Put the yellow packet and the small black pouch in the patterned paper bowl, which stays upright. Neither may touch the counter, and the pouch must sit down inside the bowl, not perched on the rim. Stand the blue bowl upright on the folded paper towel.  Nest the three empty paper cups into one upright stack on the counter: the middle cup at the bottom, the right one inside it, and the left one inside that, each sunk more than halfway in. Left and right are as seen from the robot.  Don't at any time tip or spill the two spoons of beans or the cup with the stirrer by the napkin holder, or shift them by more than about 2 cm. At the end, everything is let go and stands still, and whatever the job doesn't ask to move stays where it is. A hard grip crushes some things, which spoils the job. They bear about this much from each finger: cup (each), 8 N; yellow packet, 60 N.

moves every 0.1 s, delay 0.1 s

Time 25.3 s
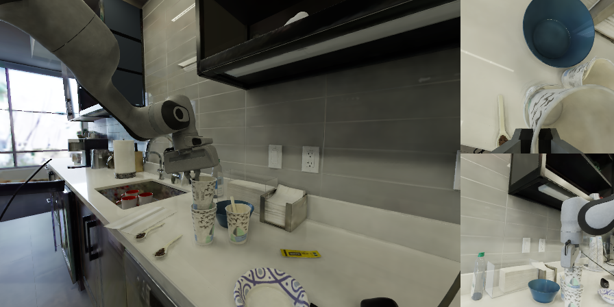C506 R470545406517598493592482467004e411452309

R499537496500503499500
R499528496500503498500
R500520496500503498500
R500511496500503498500
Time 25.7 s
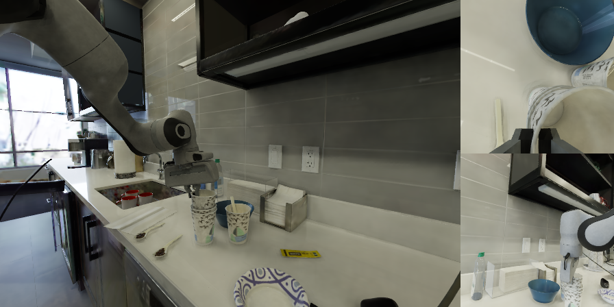C506 R470554406517598493593482467004e413454312

R500504496500503498500
R500501496500503498500
R500500496500503498500
R500500497500502498500
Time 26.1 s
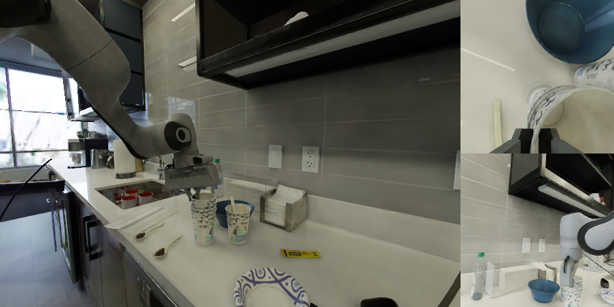C506 R470556406516598493593482466004e414454313

R499500497500502498500
R499500497
R498500497
R498499498
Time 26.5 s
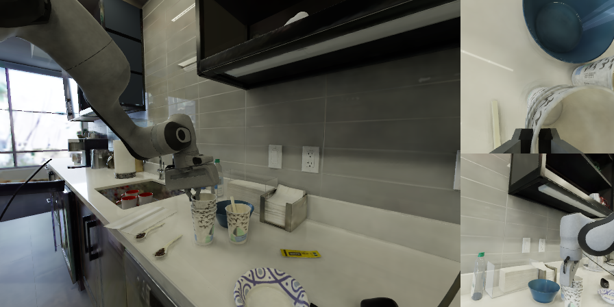C506 R470557406518598493592481465004e414454313

R498498498
R498497499
R498497499
R499497499
